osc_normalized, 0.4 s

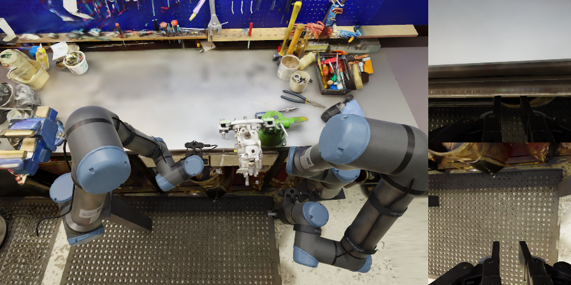R -123 -270 -2, 17 21 -96, -6 -97 -22, 22. L 184 69 -68, 45 6 -89, -5 -99 -9, 22. Camera -278 -10 1069, 44 -2 -90, -7 -100 -1

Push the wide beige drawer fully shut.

[0.000, 0.000, 0.000, 0.000, 0.000, 0.000, 0.49, 0.027, -0.004, 0.000, -0.001, -0.012, -0.008, 0.50]
